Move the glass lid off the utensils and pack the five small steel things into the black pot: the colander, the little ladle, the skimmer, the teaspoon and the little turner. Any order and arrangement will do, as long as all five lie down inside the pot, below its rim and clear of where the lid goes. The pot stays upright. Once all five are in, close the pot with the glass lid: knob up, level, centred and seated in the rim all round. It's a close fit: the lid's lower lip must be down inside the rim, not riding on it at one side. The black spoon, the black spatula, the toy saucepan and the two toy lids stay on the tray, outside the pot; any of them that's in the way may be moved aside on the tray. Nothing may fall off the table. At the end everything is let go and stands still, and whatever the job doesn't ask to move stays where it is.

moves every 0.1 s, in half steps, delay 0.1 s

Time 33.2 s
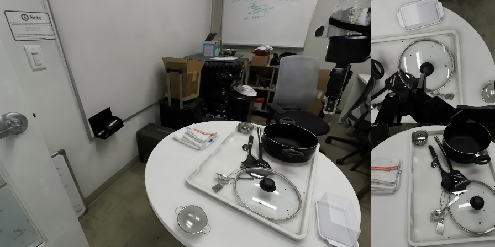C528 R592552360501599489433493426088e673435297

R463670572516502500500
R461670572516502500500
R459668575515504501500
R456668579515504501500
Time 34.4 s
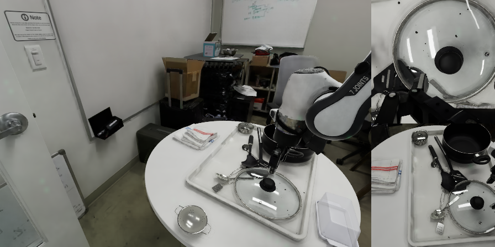C528 R581617381499600504431502427088e636464329

R492500510
R493496508
R497498507
R499498506
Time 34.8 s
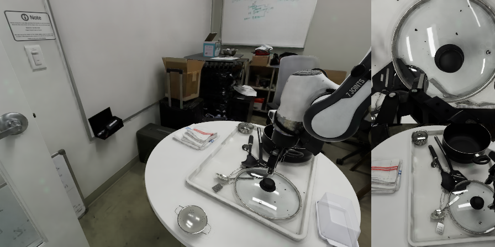C528 R580618382499600504431503427088e635465330

R499500504
hold
hold
hold
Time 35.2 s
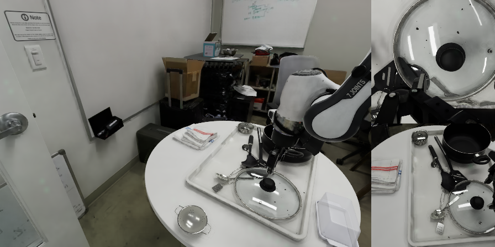C528 R580617383499600506431504428088e635465330

hold
hold
R500516502500500500480
R500532502498500500480
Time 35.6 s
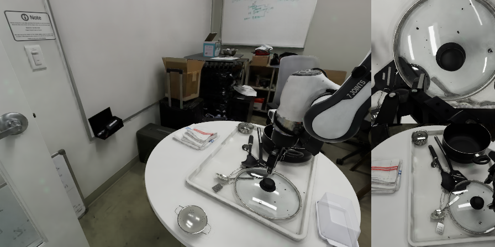C528 R580617383499600506431504428088e634465329

R499556504498500500483
R499576506498500500493
R498584509
R498586509
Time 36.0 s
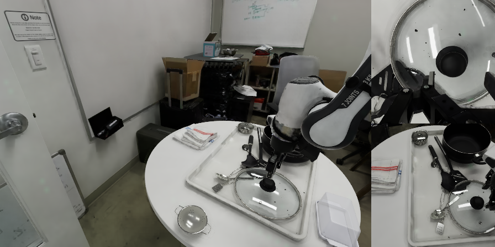C528 R580623383500600506431504428068e632469331

R496572509
R494558510
R494540510
R494528510
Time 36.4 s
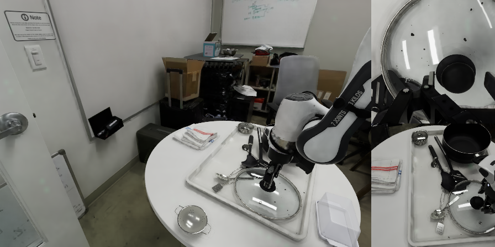C528 R580635383500600506431504427068e628478335

R495518507
R497510505
R499506504
hold
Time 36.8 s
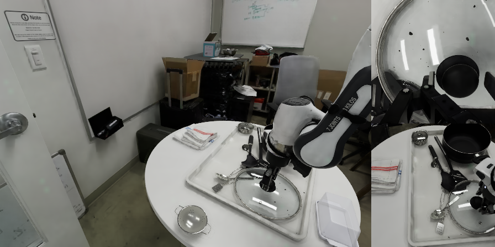C528 R580638384500600506431504427068e627481336

hold
hold
R500500500498500502460
R500500500498500502460
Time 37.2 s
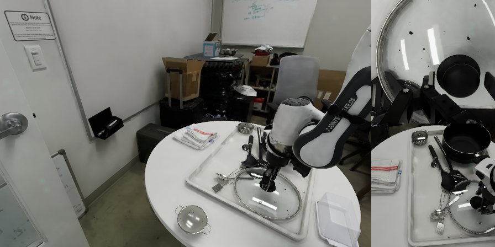C528 R580638384500600506431504428066e627482336

R500500498498500502460
R497500497498500500460
R499500496498498500460
R499500496498498500460
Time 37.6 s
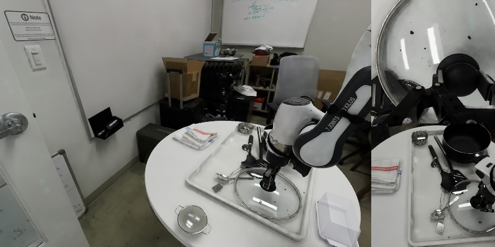C528 R580638385499600506431504428046e628482336

R499500496498498500460
R499500496
R497500497
R497500497
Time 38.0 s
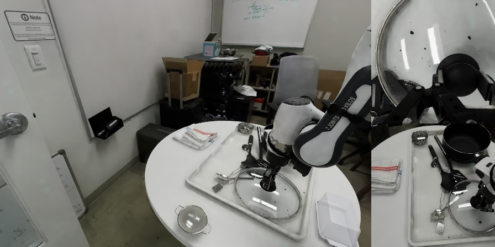C528 R580638385499600505431503428046e628482337

R497500497
R499500496
R499500496
hold
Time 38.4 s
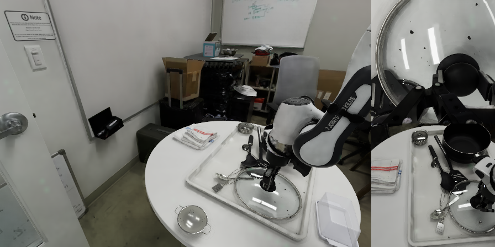C528 R580638385499600505432503427046e628482337

hold
hold
R497484495
R496470491
R490452484
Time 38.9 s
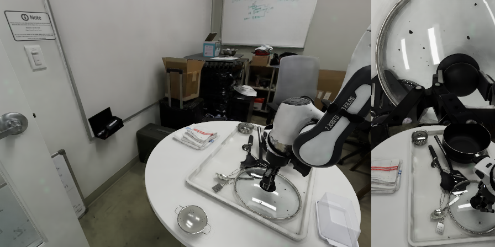C528 R579638384499600505432503427046e628482337

R489434478
R479428453494502501490
R472426428486502503490
R465434407480502504490
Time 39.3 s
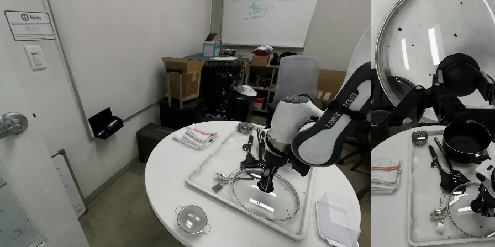C528 R576636381498600504432501427046e628480336

R461442390477502505490
R465456399479500505490
R479468423484500503490
R497492460490500500490
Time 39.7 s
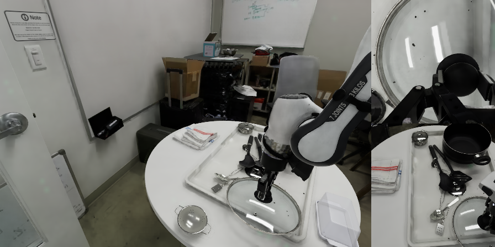C528 R566632364494599492432490427046e629476334

R512512487
R517520504
R515524511
R505520515
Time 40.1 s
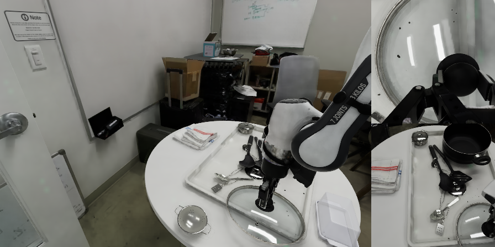C528 R567634359494599487433487427046e629477335

R498512519
R499510515
R501510512
R501510512502502502524
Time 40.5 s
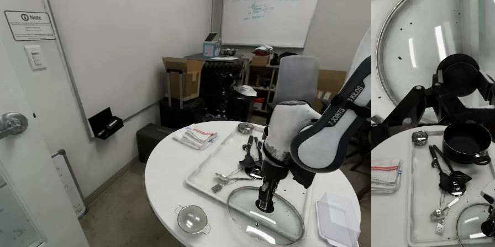C528 R567635360494599487432487427046e629479336

R501510512502502502524
R501510512502502502524
R502508510502502502517
R502502508502502502508
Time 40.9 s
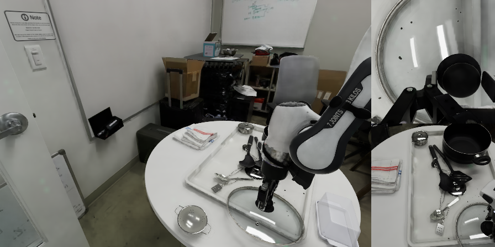C528 R567637360494599488432487428066e629480336

R501496506
R501494504
R502494502
R502494500
